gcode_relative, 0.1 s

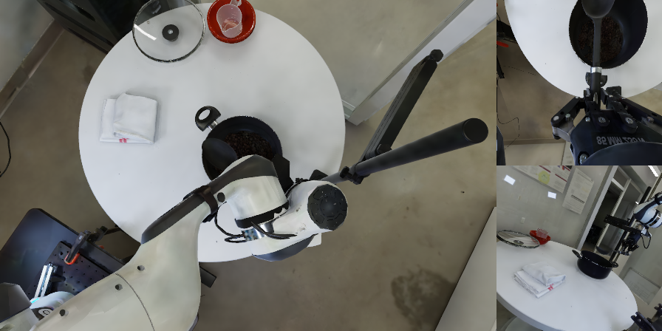R 577 -348 211, -2 12 -99, 99 -13 -3, 28. Camera 515 -289 1036, 12 8 -99, 52 -86 -1

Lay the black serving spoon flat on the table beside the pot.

G91 G1 X-12.5 Y5.3 Z-5.4 A0.7 B0.0 C2.0 S0.5
